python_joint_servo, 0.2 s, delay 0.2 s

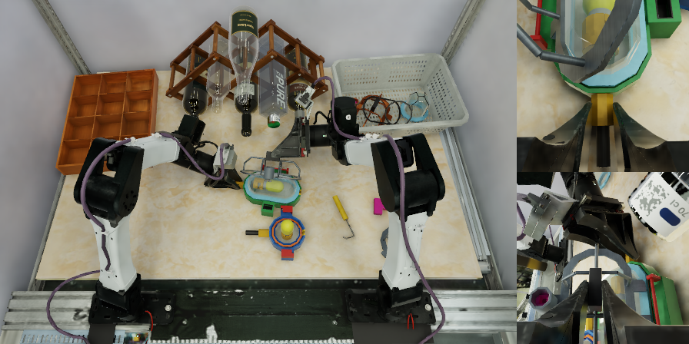R joints 14 117 63 31 -74 32, 370 -45 122, 3 99 -10, 57 -10 -82, 12. L joints -18 118 70 -28 62 76, 331 59 24, -17 -88 -45, -98 19 -2, 20. Camera -153 -37 957, 48 4 -87, 0 -100 -4
right.servo_j([0.249, 2.042, 1.106, 0.540, -1.286, 0.563])
right.gripper.move(0.012)
left.servo_j([-0.312, 2.067, 1.228, -0.494, 1.083, 1.330])
left.gripper.move(0.020)

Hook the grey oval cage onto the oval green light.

right.servo_j([0.236, 2.029, 1.083, 0.559, -1.276, 0.551])
right.gripper.move(0.000)
left.servo_j([-0.314, 2.066, 1.228, -0.495, 1.060, 1.320])
left.gripper.move(0.000)
